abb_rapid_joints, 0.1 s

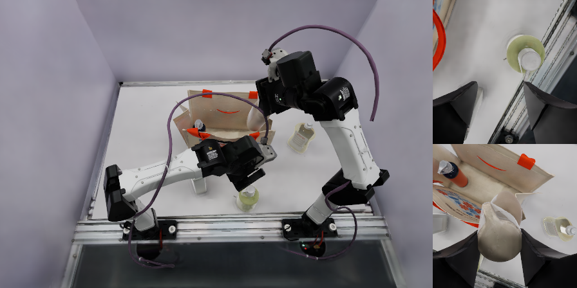R joints 39 95 137 -82 13 7, 294 -109 408, 70 29 -65, 42 -90 5, 47. L joints -71 89 89 -57 -5 -4, 137 -36 223, 26 -49 -83, -90 -44 -2, 60. Camera -167 50 963, 50 0 -87, -1 -100 0
T_ROB_R: MoveAbsJ [38.9,95.3,137.2,-82.3,13.1,7.2], vmax, fine, tool0;
T_ROB_R: g_MoveTo 46.7;
T_ROB_L: MoveAbsJ [-70.8,89.5,89.1,-57.0,-5.0,-4.4], vmax, fine, tool0;
T_ROB_L: g_MoveTo 60.0;

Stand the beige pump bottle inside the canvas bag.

T_ROB_R: MoveAbsJ [39.4,94.9,139.3,-77.2,12.0,6.3], vmax, fine, tool0;
T_ROB_R: g_MoveTo 0.8;
T_ROB_L: MoveAbsJ [-73.3,89.6,86.6,-52.6,-2.1,-2.0], vmax, fine, tool0;
